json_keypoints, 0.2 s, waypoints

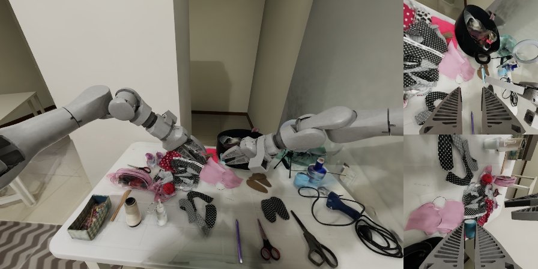R 441 -76 174, 44 61 -66, 1 73 69, 22. L 423 40 213, 24 -64 -72, -12 -76 64, 46. Base. Camera -119 28 616, 87 0 -49, 1 -100 1
{"right": {"points": [388.4, -149.3, 253.4, 440.6, -91.0, 160.1, 441.2, -60.5, 188.8]}, "left": {"points": [393.3, 117.0, 300.3, 418.7, 14.5, 234.4, 426.7, 64.9, 192.3]}, "base": [0.0, 0.0, 0.000]}

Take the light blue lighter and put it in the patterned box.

{"right": {"points": [388.3, -148.2, 253.1, 440.5, -81.5, 167.6, 440.7, -67.0, 181.3]}, "left": {"points": [403.1, 105.1, 302.8, 430.9, 0.7, 240.5, 436.4, 51.3, 195.3]}}
